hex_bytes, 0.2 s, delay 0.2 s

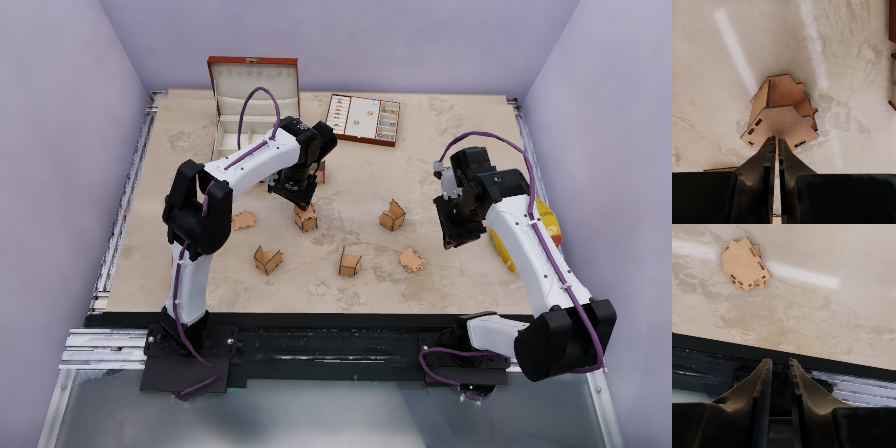R 259 802 383, -6 97 24, 97 0 23, 14. L -67 876 511, -21 98 6, 31 1 95, 3. Camera 960, 2 88 47, 100 -2 0

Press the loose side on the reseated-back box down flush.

800800800800800800D6A8037FE7F0800800800F90
